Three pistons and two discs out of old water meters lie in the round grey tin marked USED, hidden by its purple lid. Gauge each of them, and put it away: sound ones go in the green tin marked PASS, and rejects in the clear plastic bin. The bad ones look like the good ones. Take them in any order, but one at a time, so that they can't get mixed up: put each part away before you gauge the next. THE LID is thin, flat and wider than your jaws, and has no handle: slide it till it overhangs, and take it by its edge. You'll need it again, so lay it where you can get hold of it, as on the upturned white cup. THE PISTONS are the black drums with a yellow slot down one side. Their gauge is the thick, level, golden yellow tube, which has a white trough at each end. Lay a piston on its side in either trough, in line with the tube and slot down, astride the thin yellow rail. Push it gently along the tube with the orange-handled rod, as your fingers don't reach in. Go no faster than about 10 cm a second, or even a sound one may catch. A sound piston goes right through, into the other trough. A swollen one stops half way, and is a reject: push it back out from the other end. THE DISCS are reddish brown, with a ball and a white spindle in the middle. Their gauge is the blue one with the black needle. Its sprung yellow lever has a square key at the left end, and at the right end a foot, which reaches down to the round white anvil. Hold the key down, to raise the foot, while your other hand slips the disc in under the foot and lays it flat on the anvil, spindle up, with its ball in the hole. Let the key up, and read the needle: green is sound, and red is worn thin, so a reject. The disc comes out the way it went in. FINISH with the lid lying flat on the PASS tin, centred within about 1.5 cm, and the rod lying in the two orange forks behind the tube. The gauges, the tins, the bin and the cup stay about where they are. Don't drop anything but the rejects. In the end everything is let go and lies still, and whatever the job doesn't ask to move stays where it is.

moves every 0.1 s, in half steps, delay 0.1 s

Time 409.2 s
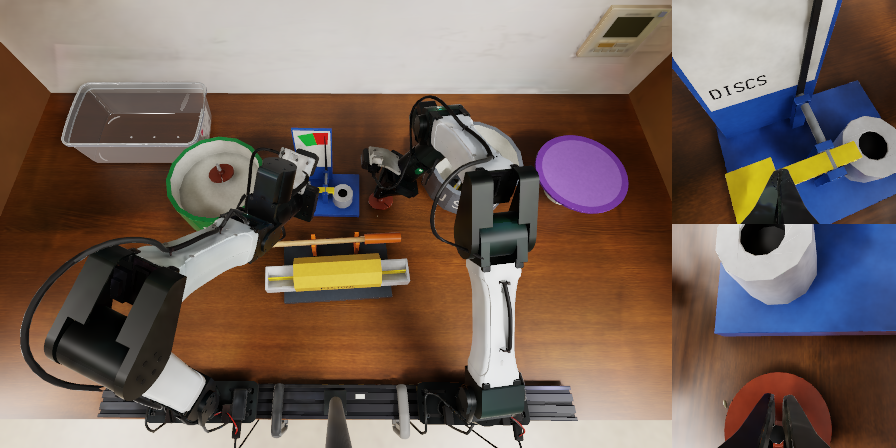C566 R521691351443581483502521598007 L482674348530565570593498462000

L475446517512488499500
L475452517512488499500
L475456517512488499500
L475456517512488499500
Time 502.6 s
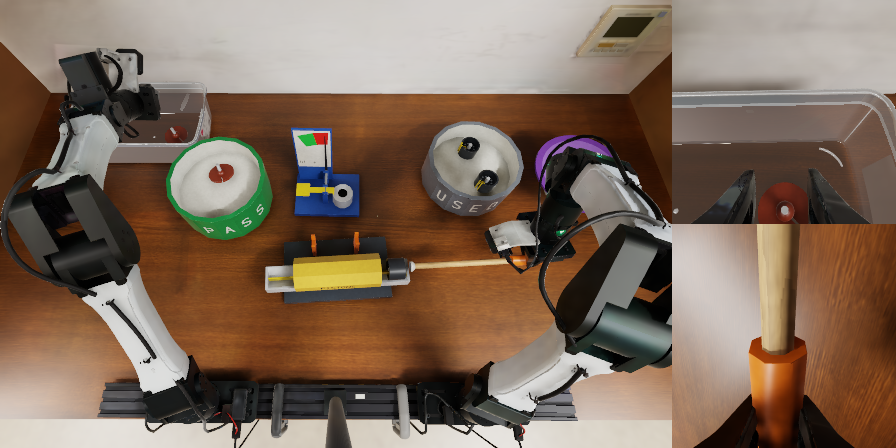C566 R595679306509596474494527596020 L395659398500560580600502499027

R502496498
hold
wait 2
R484502497
R468504494498502500490
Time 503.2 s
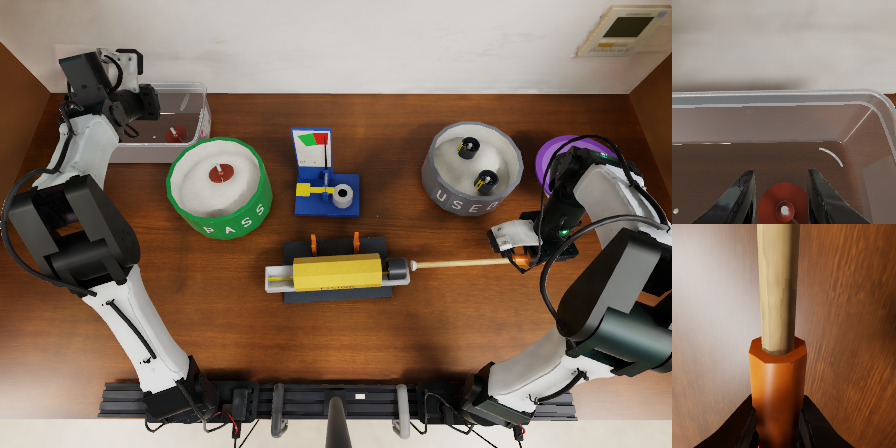C566 R596677306509596475495525597020 L395659398500560580600502499027

R454504494
R446506499
R444504501
R446504501502506500490
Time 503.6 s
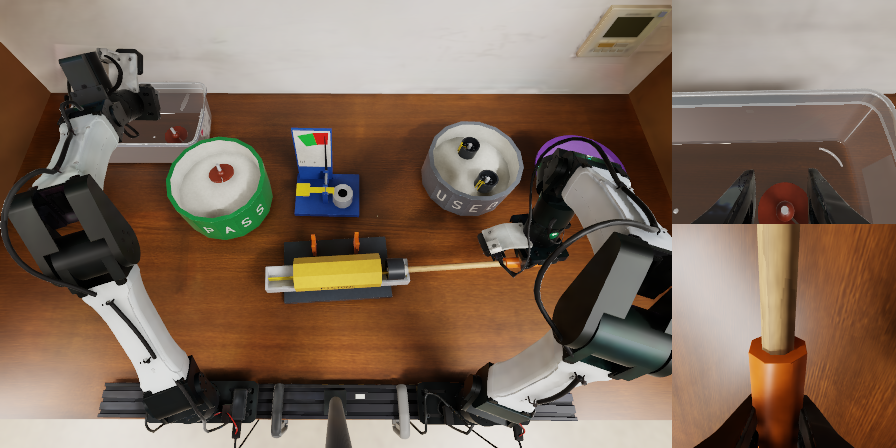C566 R591678305510596474493527596020 L395659398500560580600502499027

R460502502502506500490
R462502502502506502490
R464504502502506502490
R460504502502506504490
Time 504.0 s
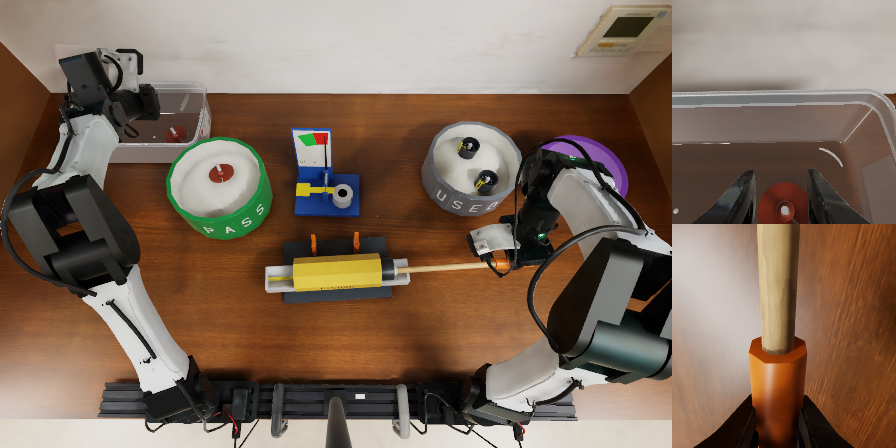C566 R586678304512596474494527596020 L395659398500560580600502499027

R466504502502506504490
R468504502502504504490
R468504502
R466504504
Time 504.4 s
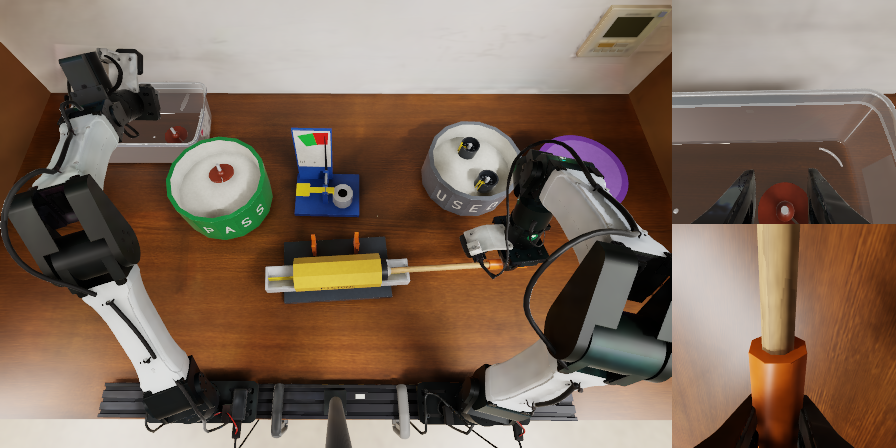C566 R583678304511596474495526596020 L395659398500560580600502499027

R466504504500502504490
R468504503
R474504501
R480504499
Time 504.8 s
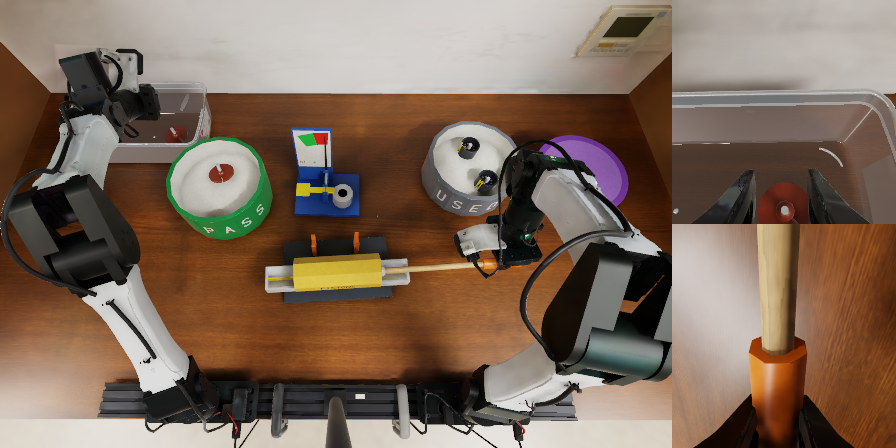C566 R580678304512596475494526596020 L395659398500560580600502499027

R482504499
R482504499
R484504501
R486502501
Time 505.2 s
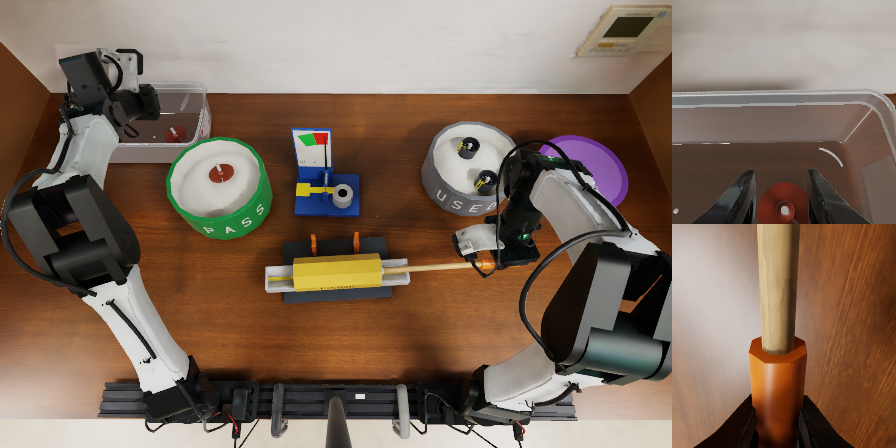C566 R579678304511596475494526596020 L395659398500560580600502499027

R492502498
R494502498
hold
hold
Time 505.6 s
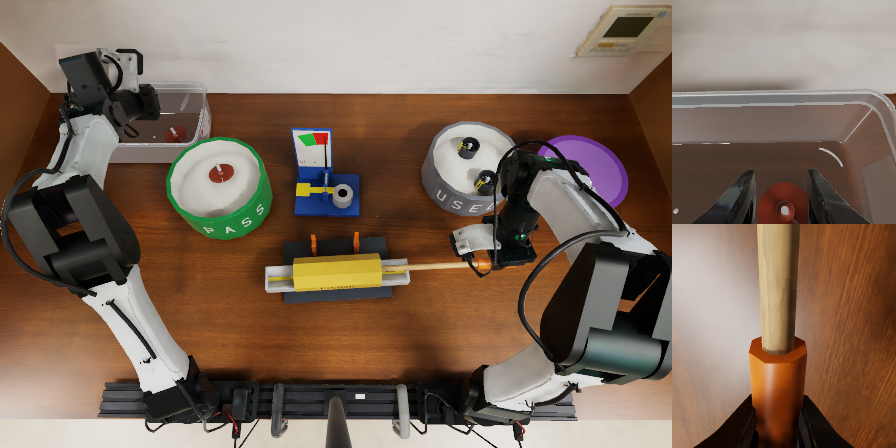C566 R578678304510596475495526596020 L395659398500560580600502499027

hold
R490500498
R478500499500502500490
R470500497
R468498498
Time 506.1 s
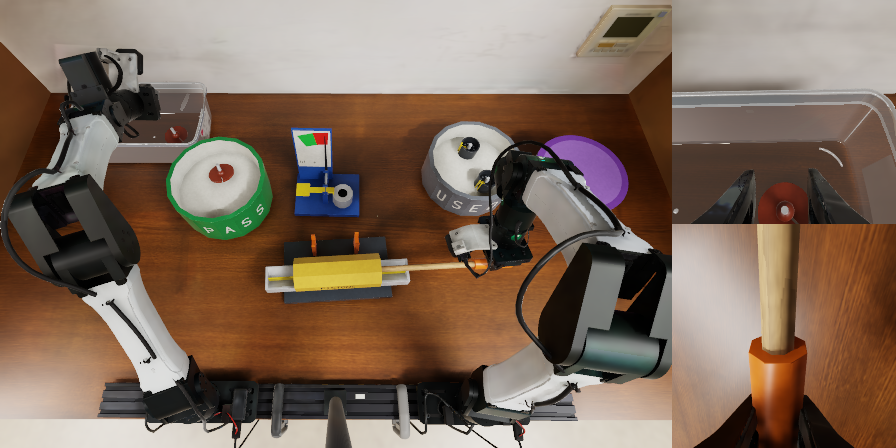C566 R576678304510596474494526596020 L395659398500560580600502499027

R468498498
R470498499
R480498499
R482498499
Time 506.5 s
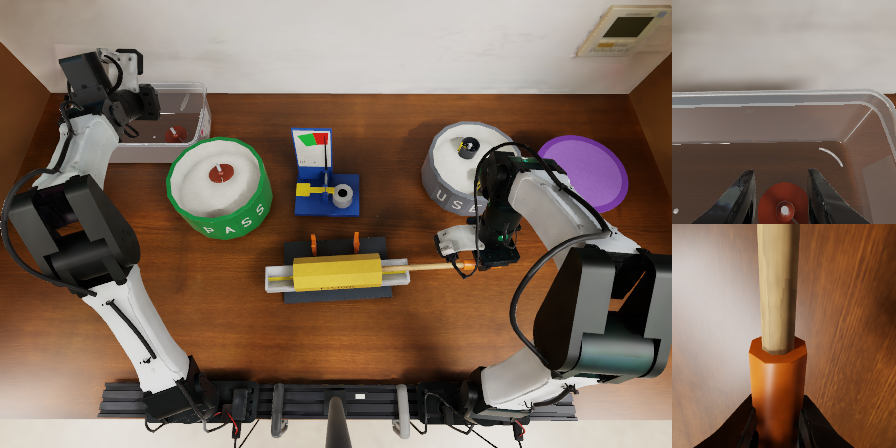C566 R570678304510596475495526596020 L395659398500560580600502499027

R484498499
R482498499
R488498499
R488498499
